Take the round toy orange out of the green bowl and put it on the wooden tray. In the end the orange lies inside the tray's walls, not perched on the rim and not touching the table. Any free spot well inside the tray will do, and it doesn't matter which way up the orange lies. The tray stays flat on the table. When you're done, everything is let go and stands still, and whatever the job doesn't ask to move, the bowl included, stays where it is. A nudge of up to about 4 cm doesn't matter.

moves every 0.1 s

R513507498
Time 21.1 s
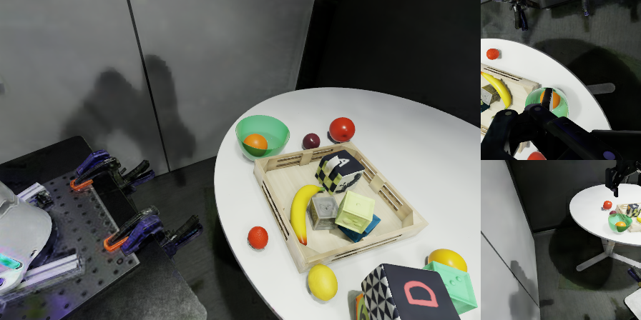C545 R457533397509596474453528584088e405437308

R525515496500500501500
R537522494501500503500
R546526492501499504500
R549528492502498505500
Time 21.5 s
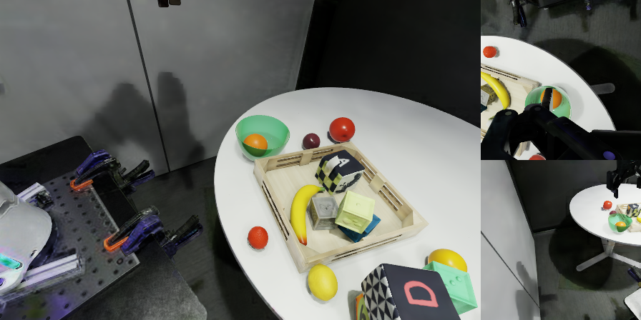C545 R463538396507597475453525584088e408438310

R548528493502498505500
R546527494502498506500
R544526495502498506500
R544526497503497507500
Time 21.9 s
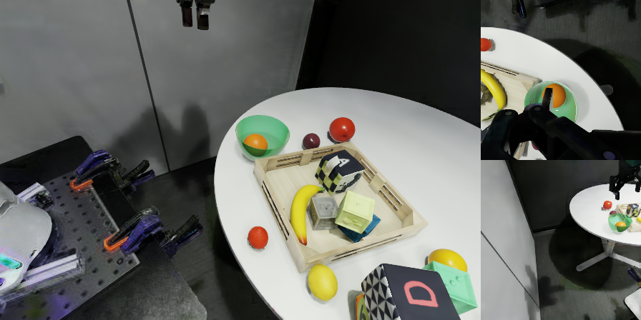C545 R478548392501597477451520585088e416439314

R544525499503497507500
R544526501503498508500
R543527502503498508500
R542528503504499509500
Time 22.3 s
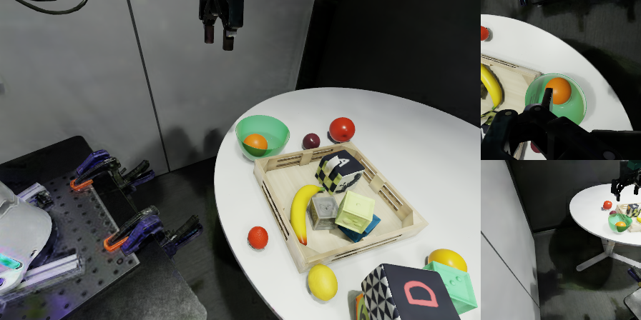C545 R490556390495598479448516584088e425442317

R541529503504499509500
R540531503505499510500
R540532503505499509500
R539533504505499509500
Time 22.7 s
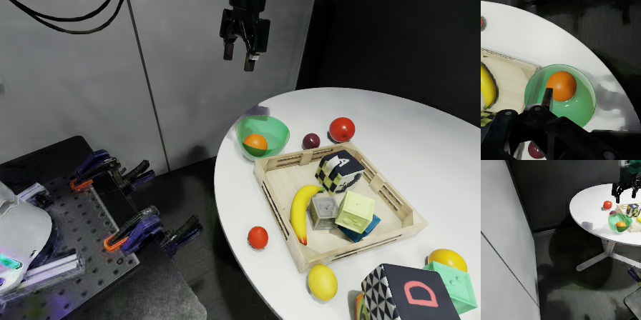C545 R500564388489598481447510584088e434446321

R537535503504499509500
R536536504504499508500
R535537504504499508500
R532540503504500506500
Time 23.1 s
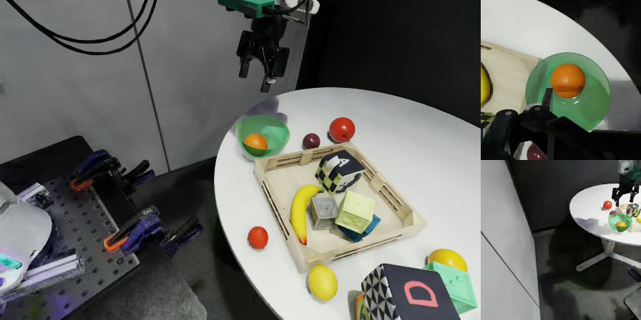C545 R510576386482597484445504584088e446454325

R528541503503500504500
R524539502503500503500
R519531503502500502500
R514525503
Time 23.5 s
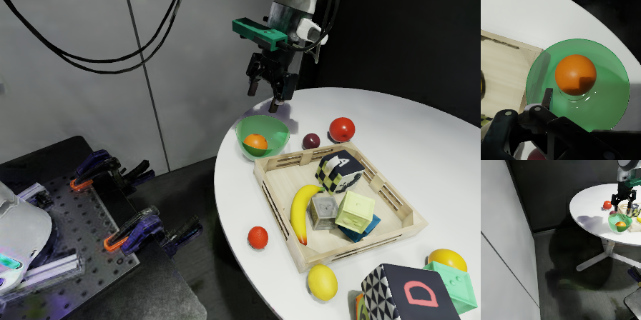C545 R516588385479597485446501584088e453460327

R510520503
R507517502
R506514501
R507512500
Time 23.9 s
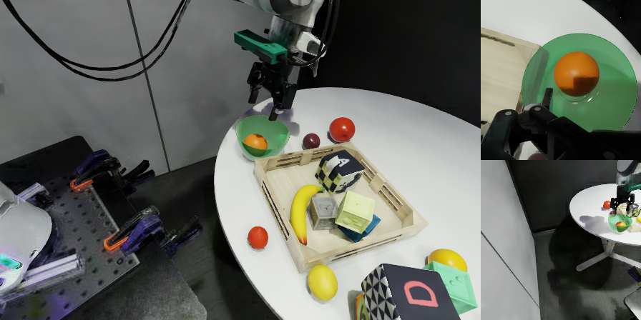C545 R516593385479597486446501584088e456463328

R507511499
R507510499
R507510499
R506510499
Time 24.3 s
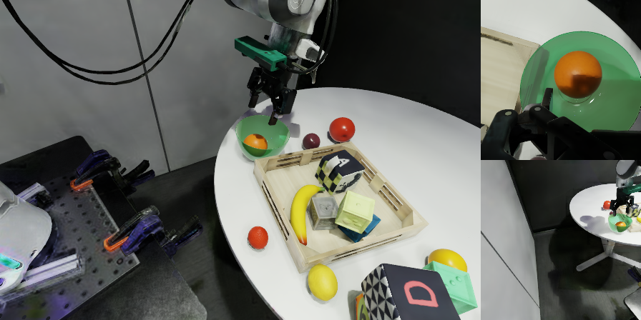C545 R516596385478597486446500584088e457464329

R506507499
R506504499
R506502499
R506500499
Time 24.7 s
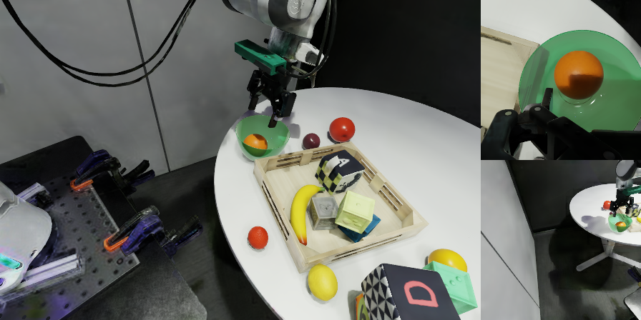C545 R516598385478597486446500584088e457465329

R506500500
R505500500
R503501500
hold
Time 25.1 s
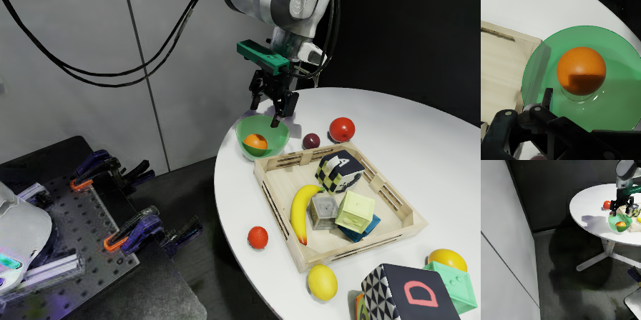C545 R518597385479597486446500584088e457465329

hold
hold
hold
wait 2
R498513496500500500493
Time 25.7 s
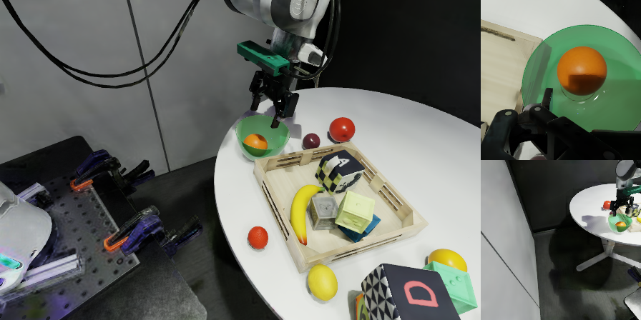C545 R518598385479597486445500584088e458466329

R496527493500500500493
R495538491500500500494
R495536491
R493532491
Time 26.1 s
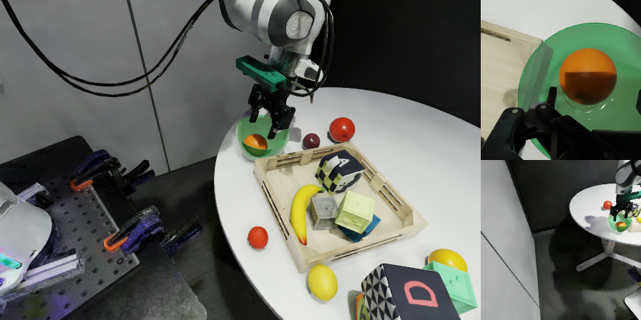C545 R517607383479597486445500584081e460469330

R493526493
R493520494
R494517495
R494514496
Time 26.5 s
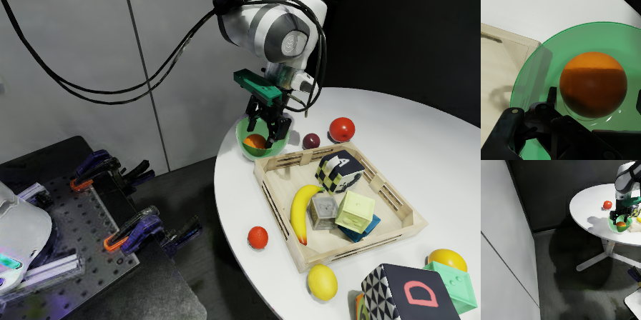C545 R516613382478597486445500584081e462472331

R495511496
R495509496
R495509496
R495509496
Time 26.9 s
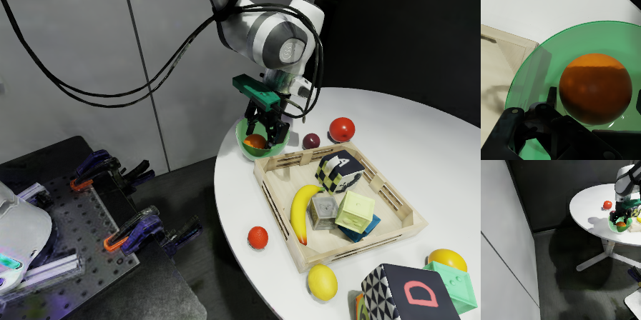C545 R516616382478597486445500583081e463473332

R495510495
R495507496
R496505496
R496502497
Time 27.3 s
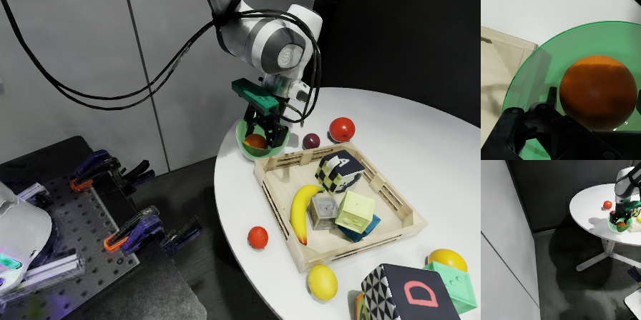C545 R515618381478597486445500583081e464474332

R496500497
R496500498
R496500498
R496499497
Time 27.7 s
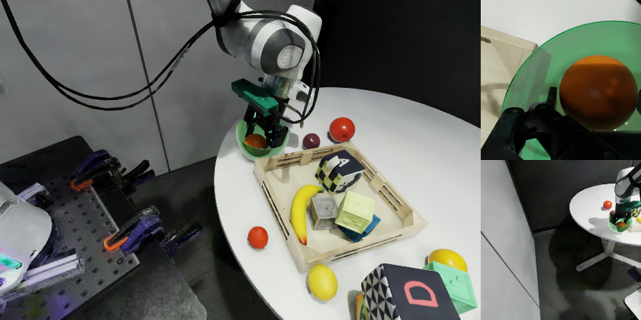C545 R515619381479597486445500583081e464474332

R496499497
R496499497
R497498497
R498497499
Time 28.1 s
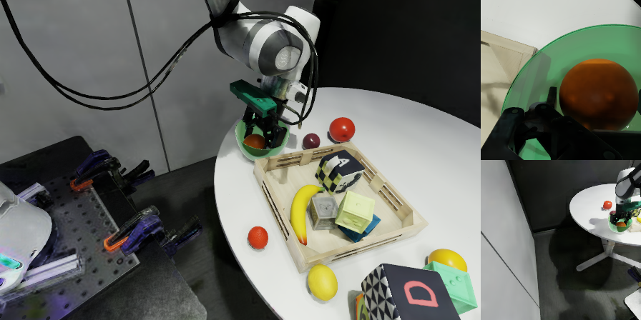C545 R514619381479597486445500584081e463474332

R499498499
R500498500
R501498501
R502498501
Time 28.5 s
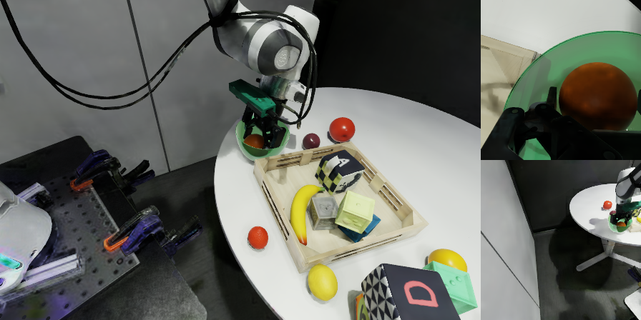C545 R514619380479597486445500584081e463474332

R502499501
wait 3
R501500501500500500460
R501499501500500500460
R501499501500500500460
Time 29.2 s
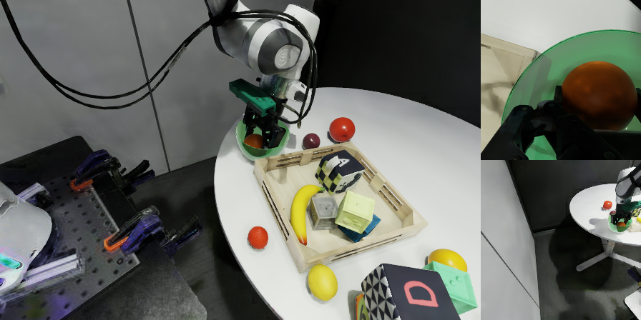C545 R514618380479597486445500584069e463473332

R501498501500500500460
R501496501500500500460
R502493501500500500460
R504479503500500501460
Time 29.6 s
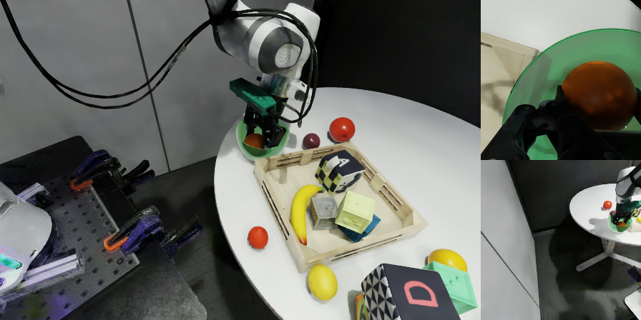C545 R515618381480597486445500584067e463473331

R505465504
R506454503501494501490
R506447503502488501490
R504451501504481501490
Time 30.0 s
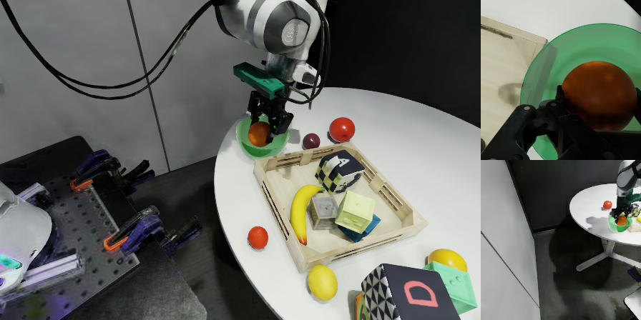C545 R518606382482597486441501581067e460468330

R503458498505476501490
R502467493505473501490
R501472489505471501490
R502475485505470501490
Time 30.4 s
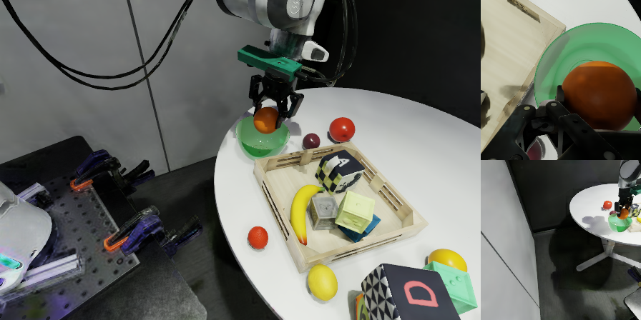C545 R521596382487598487423499563067e456462326

R504476484506470501490
R506478482507470500490
R508480481507470499490
R509485479507470499490
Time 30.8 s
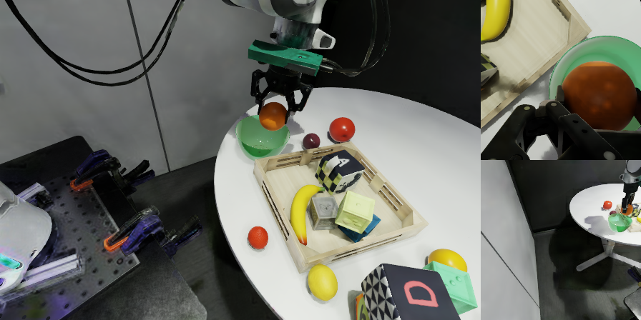C545 R524590376491599488408497539067e454458321

R509489477507470499490
R509494477508470499490
R510497476508470499490
R510499476508470498490
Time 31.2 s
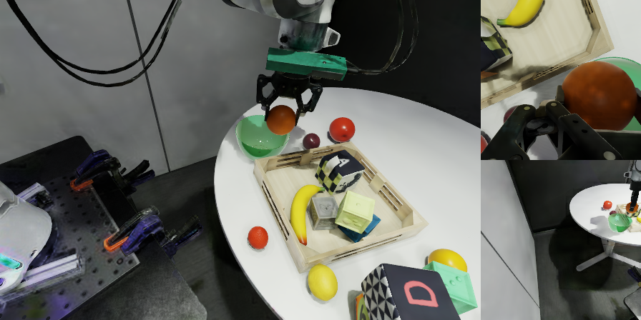C545 R528588369495600492401496512067e453455316

R510501476507470498490
R511505475507470498490
R512509474507469498490
R510516479506477498490
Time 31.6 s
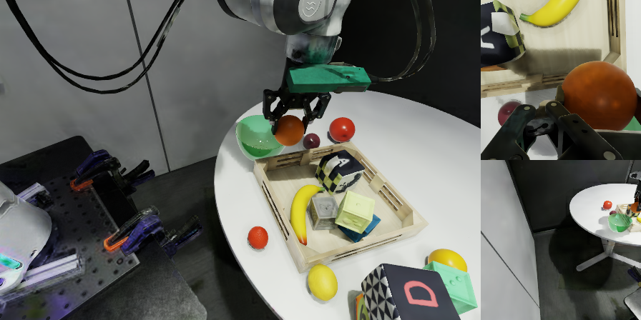C545 R532590361498600497401498484067e453455311

R508520484505485499490
R505523492504491500490
R504523498503494500490
R504521501503495500490
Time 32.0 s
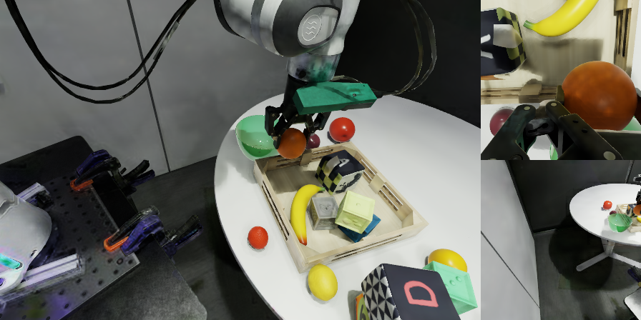C545 R533595357499600498403499476067e456456309

R505518501503496500490
R506515500503497500490
R507513498502497499490
R508513498502497499490
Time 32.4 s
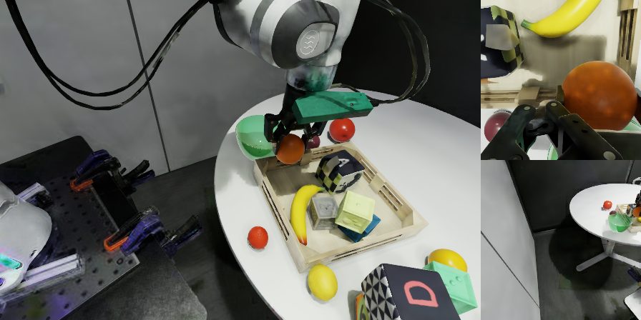C545 R533598356499600499403498475067e458458309

R508513498502497499490
R507511500502498500490
R506509501502498500490
R506506502502498500490
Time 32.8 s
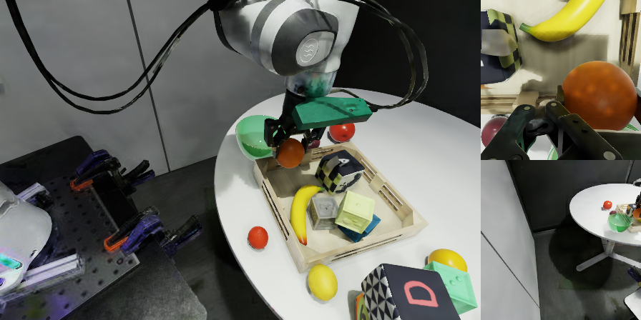C545 R533601355499600499403498474067e459459309

R507504503502498499490
R507504503502498499490
R507504502502498499490
R506504502
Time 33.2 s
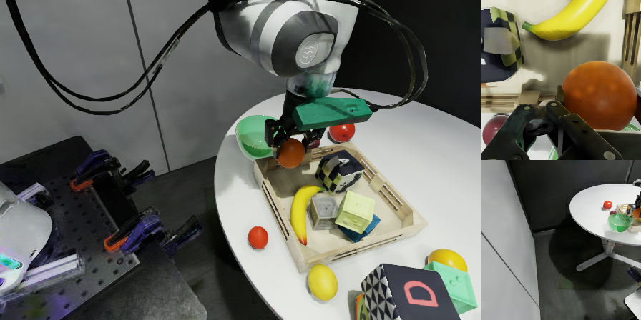C545 R534601355500600499404499473067e459459309

R505503501
R504502501
R502501502
R500500502
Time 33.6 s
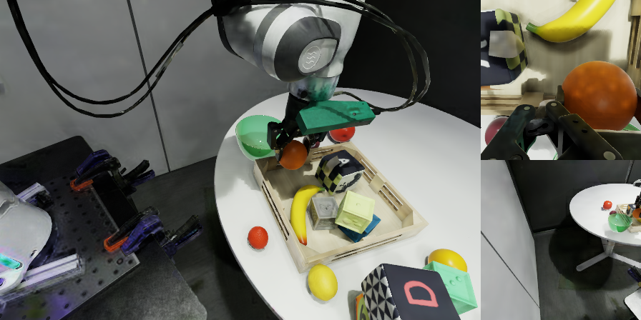C545 R535602355500600500404500472067e460460309

R499499502
R498498501
R499499500
R499499499
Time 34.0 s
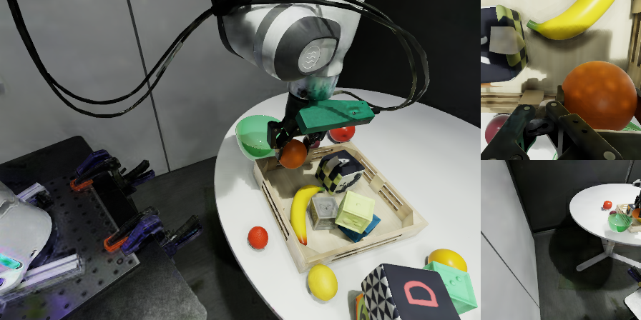C545 R535602356500600501404500472067e461460309

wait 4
R500512499
R501522499
R502528499
R504531499
R505529500
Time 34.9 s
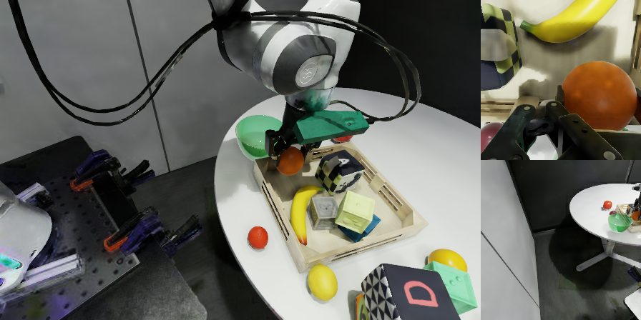C545 R534607355499600501404499471067e463463309

R506525501
R505520502
R505515502
R505513502
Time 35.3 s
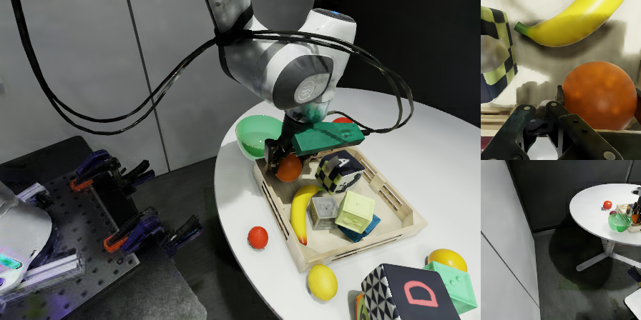C545 R535614355499600501404499471067e466466309

R505512502
R504513502
R504513502
R504511502
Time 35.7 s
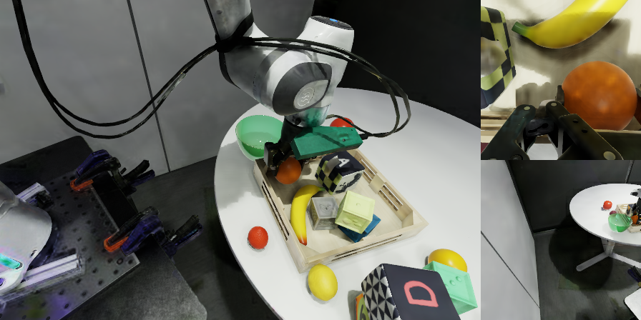C545 R535616355499600501404499471067e468468309

R504508501
R504505501
R504504501
R504503501
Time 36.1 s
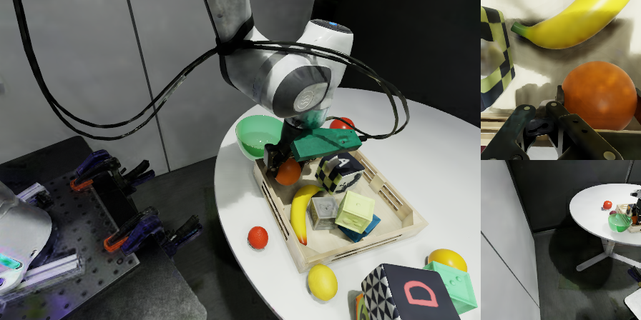C545 R535617355499600501404499471067e468469310

R504503501
R503503501
R502503501
R501502501
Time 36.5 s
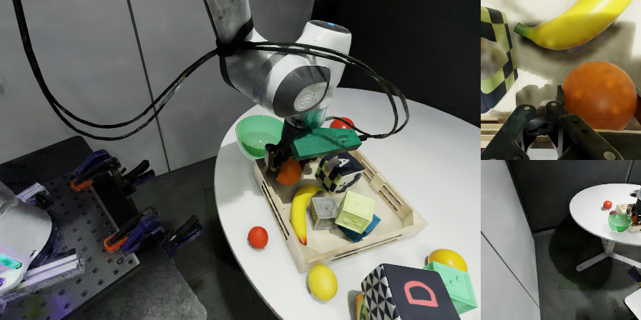C545 R536618356500600500404500472067e468469311

hold
hold
R500500499501500501515
R500499499501500501515
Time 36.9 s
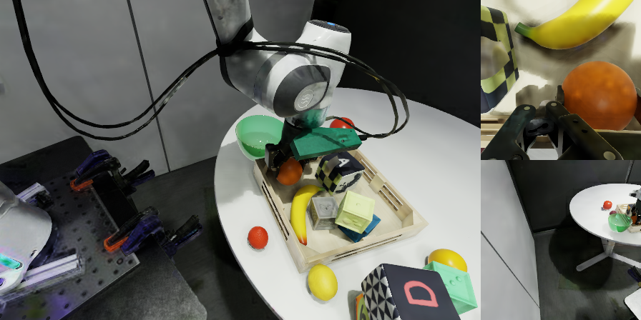C545 R536618356500600500404500472070e468469311

R500496499501500501515
R499493499501500501509
R499478499
R498464499
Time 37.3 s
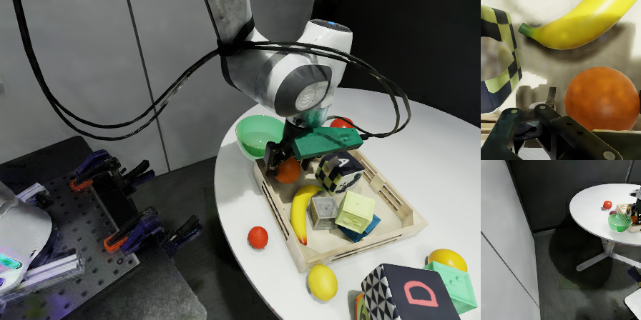C545 R537617356501600501404501473082e468469311

R496443498
R493427497
R490423496500499503507
R485427494500499503507
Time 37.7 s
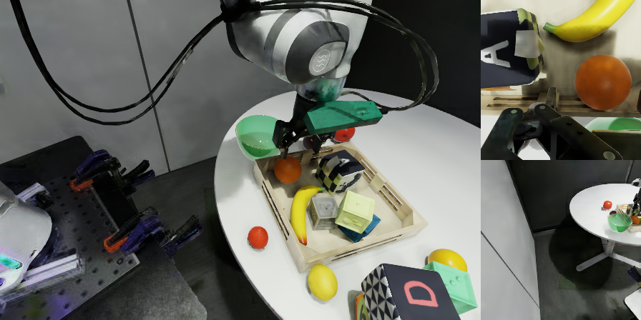C545 R540603357502600501404502473082e463463309

R482450493500498503506
R480471493500498504500
R479487493500498504500
R480495494500499505500
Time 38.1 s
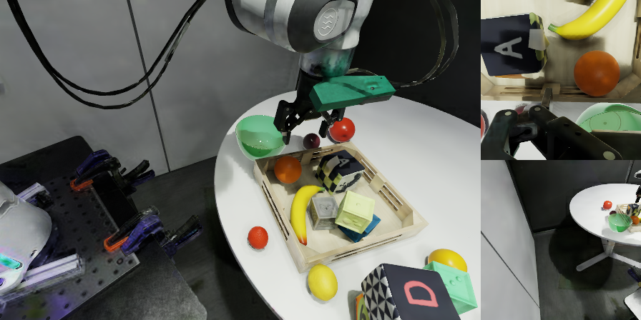C545 R540592357503600500404503473089e457456307

R482496495501499505500
R485495496501499504500
R488493496501499503500
R492493497
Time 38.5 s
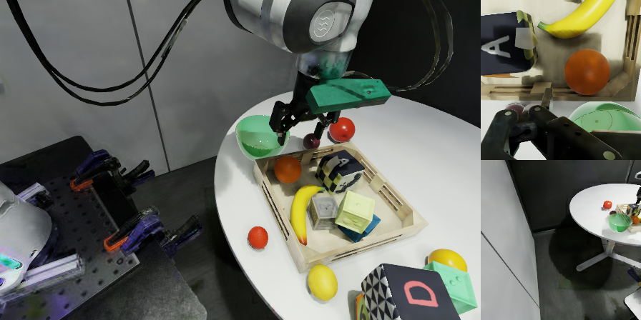C545 R537592356500600501404500472089e456456307

R495494498
R497497500
hold
hold
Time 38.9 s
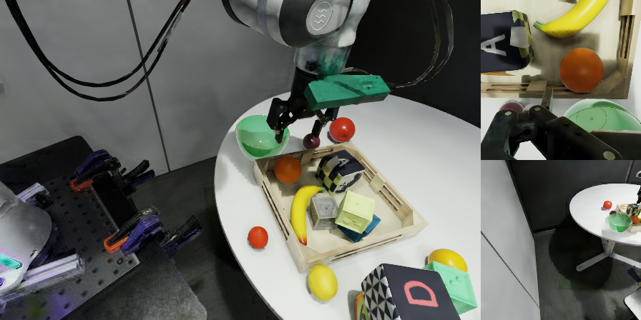C545 R535590355499600501404499472089e454454306

R502502500
R502502500
R503502501
R502502501
R502502501
R502502501
R502502501
R502502501
R502502501
R502502501
R503501501
R503501501
